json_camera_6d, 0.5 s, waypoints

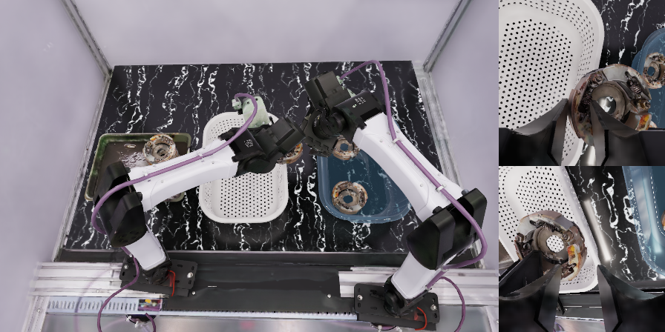R 139 -52 870, -12 4 99, 88 47 9, 41. L 47 -52 905, 4 -37 93, 93 -33 -17, 27. Camera 973, -4 -48 -88
{"right": {"position": [0.139, -0.052, 0.870], "rotation": [0.460, -0.883, 0.090, 0.879, 0.468, 0.090], "gripper": 0.041}, "left": {"position": [0.047, -0.052, 0.905], "rotation": [-0.368, -0.868, -0.335, 0.929, -0.326, -0.174], "gripper": 0.027}}

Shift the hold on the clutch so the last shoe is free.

{"right": {"position": [0.139, -0.051, 0.870], "rotation": [0.460, -0.883, 0.092, 0.880, 0.467, 0.087], "gripper": 0.041}, "left": {"position": [0.048, -0.051, 0.906], "rotation": [-0.367, -0.869, -0.332, 0.929, -0.325, -0.177], "gripper": 0.000}}
